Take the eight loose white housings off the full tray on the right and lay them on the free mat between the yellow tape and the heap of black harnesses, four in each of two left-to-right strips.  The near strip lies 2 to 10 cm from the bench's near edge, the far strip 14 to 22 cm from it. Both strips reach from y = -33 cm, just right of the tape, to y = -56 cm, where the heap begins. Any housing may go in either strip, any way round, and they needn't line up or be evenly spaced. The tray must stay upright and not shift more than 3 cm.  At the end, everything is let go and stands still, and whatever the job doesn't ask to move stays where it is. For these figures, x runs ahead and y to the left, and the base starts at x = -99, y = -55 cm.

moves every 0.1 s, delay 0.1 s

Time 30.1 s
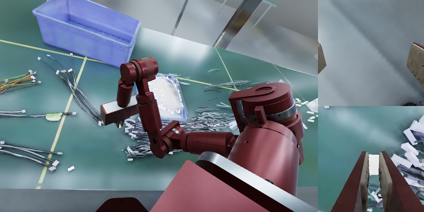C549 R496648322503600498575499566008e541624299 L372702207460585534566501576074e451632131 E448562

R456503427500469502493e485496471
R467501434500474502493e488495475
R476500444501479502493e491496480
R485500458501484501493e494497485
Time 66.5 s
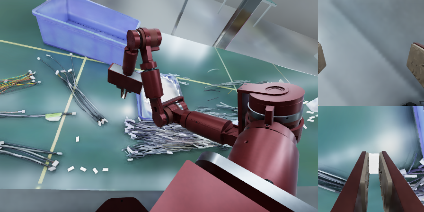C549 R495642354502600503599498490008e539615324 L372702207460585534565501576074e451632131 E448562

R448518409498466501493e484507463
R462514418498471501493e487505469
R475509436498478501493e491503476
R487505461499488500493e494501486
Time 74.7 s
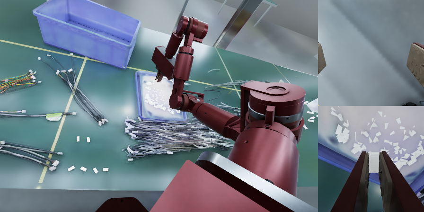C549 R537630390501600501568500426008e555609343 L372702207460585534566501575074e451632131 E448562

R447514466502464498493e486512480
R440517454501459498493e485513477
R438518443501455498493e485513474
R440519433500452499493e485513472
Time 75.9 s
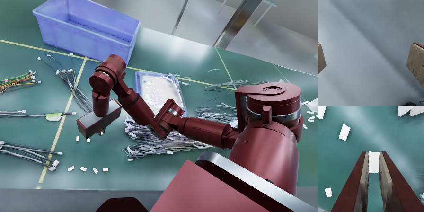C549 R486649317500600500562500578008e541621317 L372702207460585534566501576074e451632131 E448562

R500500498
hold
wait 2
R500506500
R500512500
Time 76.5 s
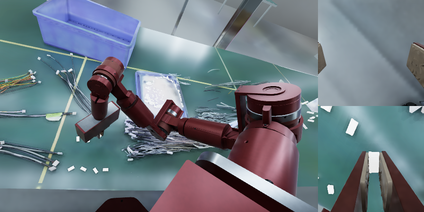C549 R486650316500600500562500579008e542621316 L372702207460585534566501576074e451632131 E448562

R500514500
R500511500
R500511500e503505488
R500513500e504506486
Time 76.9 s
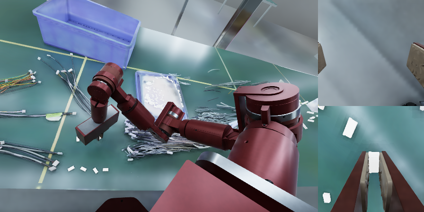C549 R486654316500600501562500578008e544623315 L372702207460585534565501576074e451632131 E448562

R501513499
R500510500
R500508500
R500506499
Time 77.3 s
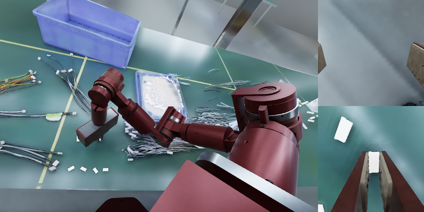C549 R485660316500600500562500578008e546625311 L372702207460585534566501576074e451632131 E448562

R501504499e500502491
R501502500499499500517e500502492
R500501499499500500517
hold
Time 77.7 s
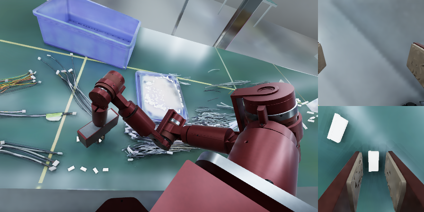C549 R486661316500600500562500579025e546625309 L372702207460585534566501576074e451632131 E448562

hold
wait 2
R500491500
R500482500
R508469508500500500540
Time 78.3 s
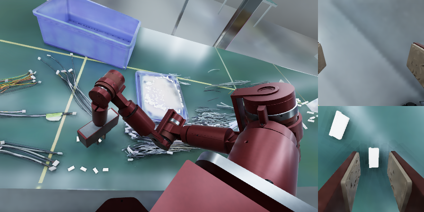C549 R486658316501600500562500579025e545624311 L372702207460585534566501576074e451632131 E448562

R517458516500500500540
R520455519501500500523
R520455518501500500509e488487518
R511475510e492492508
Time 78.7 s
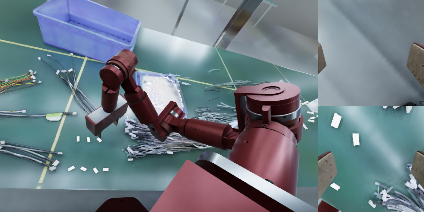C549 R494638323501600500561500579074e541620317 L372702207460585534566501576074e451632131 E448562

R502495502
hold
hold
R501501504499501500500e502500501
R506503514498505501500e506502503
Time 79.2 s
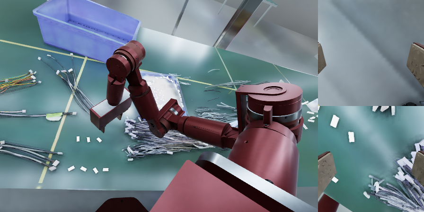C549 R495637324500600500562500579074e541619319 L372702207460585534566501576074e451632131 E448562

R513505528498511501500e512503506
R521507540498515501500e517504509
R531509550497518501500e523504512
R542510558497522500500e527504514
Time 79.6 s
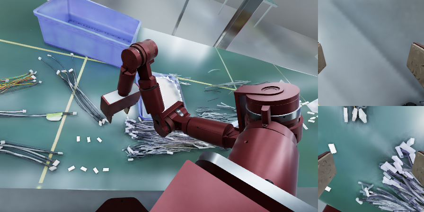C549 R504639341497600496577505564074e548620322 L372702207460585534566501576074e451632131 E448562

R553511562499524500500e530503514
R563511561500524500500e533503514
R572509558500524499500e534501514
R576506553501523498500e534499514
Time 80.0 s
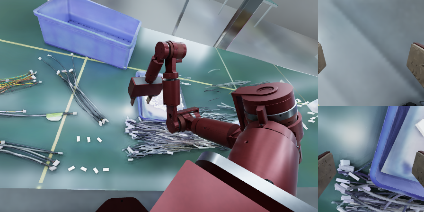C549 R530644367496600496595505532074e561621328 L372702207460585534566501576074e451632131 E448562

R576503544501522498500e533497513
R572501535501519498500e530497511
R562500526502515498500e525497509
R547499517502511498500e519497506
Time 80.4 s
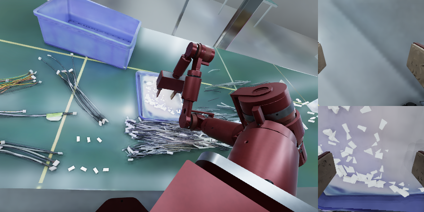C549 R561645383498600499600502504074e573620333 L372702207460585534566501576074e451632131 E448562

R527499509501506498500e511498504
R510499503e504499502
hold
hold
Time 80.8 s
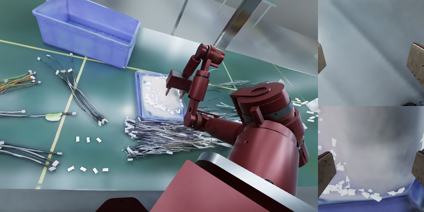C549 R567645385500600500600500498074e576620334 L372702207460585534566501576074e451632131 E448562

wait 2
R500501500
R500502501
R500502501
R500503500
R500503500
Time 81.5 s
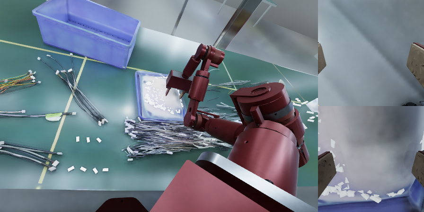C549 R568645386500600500600500498074e577620334 L372702207460585534566501576074e451632131 E448562

R499503500
R499502500
R500502500
hold
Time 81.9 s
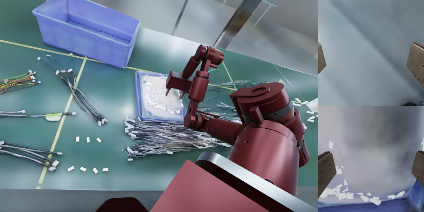C549 R568646386500600500600500498074e577620333 L372702207460585534566501576074e451632131 E448562

R500502499
R500503499
R499503500
R499502500
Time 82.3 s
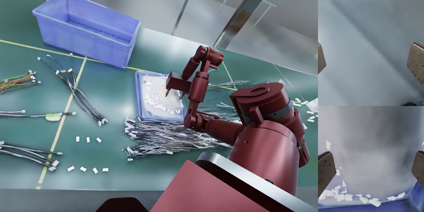C549 R568647386500600500600500498074e577621333 L372702207460585534566501576074e451632131 E448562

R500502500
R500503500
R500503500
R500503500
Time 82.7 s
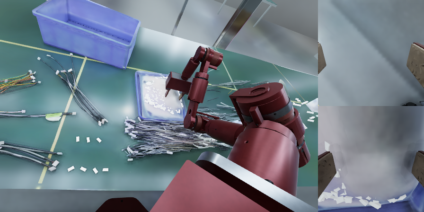C549 R568648386500600500600500498074e577621332 L372702207460585534566501576074e451632131 E448562

R500502500
R500502500
R500503500
R499503500
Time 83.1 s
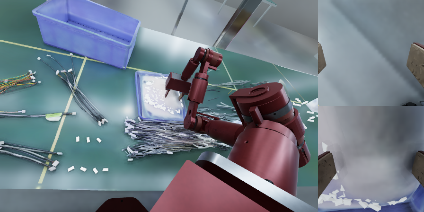C549 R568649386500600500600500498074e577621332 L372702207460585534566501576074e451632131 E448562

R500502500
R500502500
R499503500
R499502500
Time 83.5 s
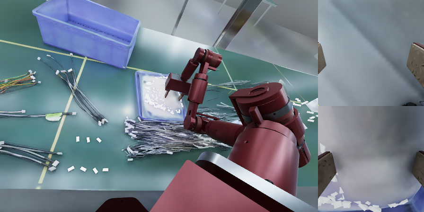C549 R568650386500600500600500498074e577621331 L372702207460585534566501576074e451632131 E448562

R500502499
R500502500
hold
R500502500
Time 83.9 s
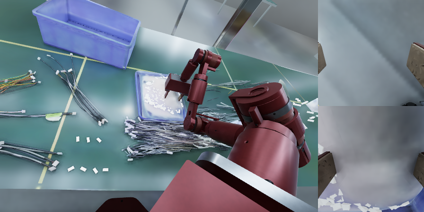C549 R568650386500600500600500498074e577622331 L372702207460585534566501576074e451632131 E448562

R500503500
hold
hold
hold
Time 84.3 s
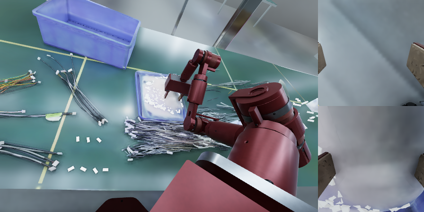C549 R568651386500600500600500498074e577622330 L372702207460585534566501576074e451632131 E448562

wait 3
R500501500500500500460
R500501500500500500460
R500500500500500500460
R500500500500500500463
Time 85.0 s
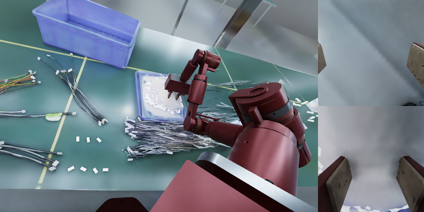C549 R568651386500600500600500498015e577622330 L372702207460585534566501576074e451632131 E448562

R500500500500500500486
hold
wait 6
R500492500500500500540
R499485501500500500540
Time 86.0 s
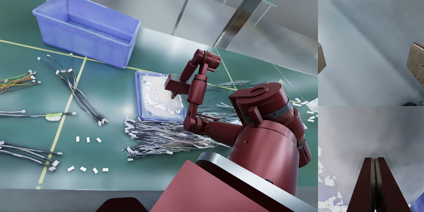C549 R568651385500600499600500498023e577621331 L372702207460585534566501576074e451632131 E448562

R498486507500497500540
R498489511500495500534
R498494510500495500516
R497499509500496500500
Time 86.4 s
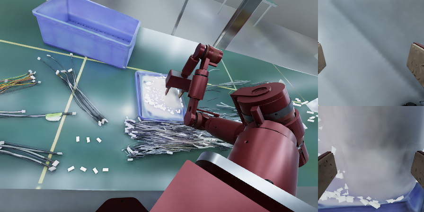C549 R567646389500600499600500504074e576619335 L372702207460585534566501576074e451632131 E448562

R497500508500496500500
R499500505
R499501504500498500500
R499503505
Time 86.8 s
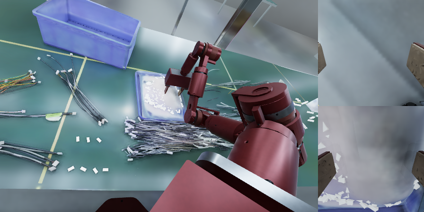C549 R566646391500600499600500508074e576618337 L372702207460585534566501576074e451632131 E448562

R499503505500498500500
R499502504
R499503502
R499504501500499500500
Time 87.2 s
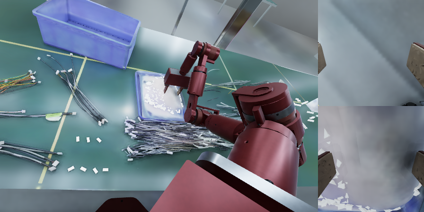C549 R566647393500600500599500510074e576617338 L372702207460585534566501576074e451632131 E448562

R500504501
R500503501
R500503501
R500502500
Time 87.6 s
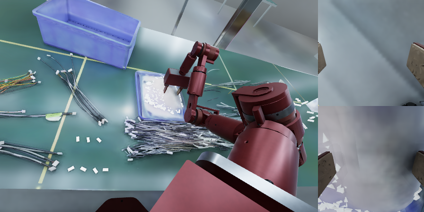C549 R566648394500600500599500511074e576617338 L372702207460585534566501576074e451632131 E448562

R500502500
R500503500
R500502500
R500502500
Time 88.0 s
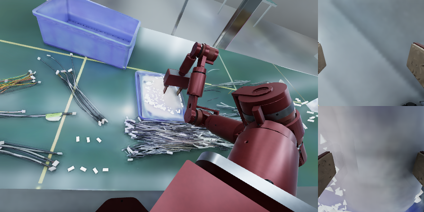C549 R566649394500600500599500511074e576618337 L372702207460585534566501576074e451632131 E448562

R500503500
R500503500
R500502500
R500502500
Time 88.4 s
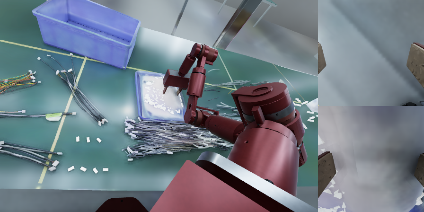C549 R566650394500600500599500511074e576618337 L372702207460585534566501576074e451632131 E448562

R500503500
R500503500
R499502500
hold
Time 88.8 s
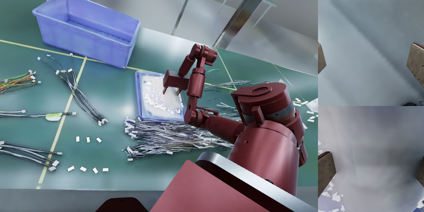C549 R566651394500600500599500511074e576618336 L372702207460585534566501576074e451632131 E448562

R500500500500499500460
R500500500500499500460
R500501499500500500460
R500500499500500500462
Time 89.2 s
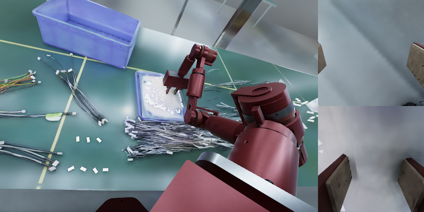C549 R566651394500600500599500511015e576618336 L372702207460585534566501576074e451632131 E448562

R500500500500500500485
hold
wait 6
R500491499500499500540
R501482498500499500540
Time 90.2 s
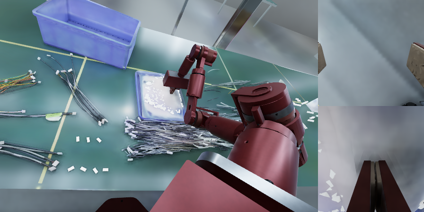C549 R566651393500600499599500512011e577618336 L372702207460585534566501576074e451632131 E448562

R502486493500499500540
R502494489500499500534
R502496488500499500516
R501498493
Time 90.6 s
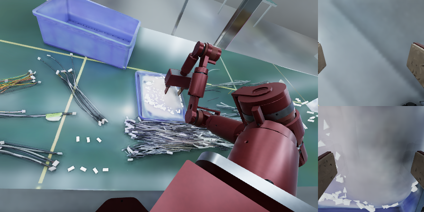C549 R567646390500600500599500513074e578618336 L372702207460585534566501576074e451632131 E448562

R502501493
R502501490500499500500
R502501490
R502501491500498500500
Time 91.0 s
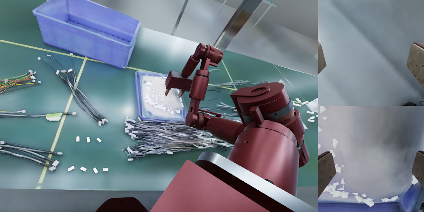C549 R567646386500600500599500514074e579620334 L372702207460585534566501576074e451632131 E448562

R501501493
R501502494
R501502494
R501502494
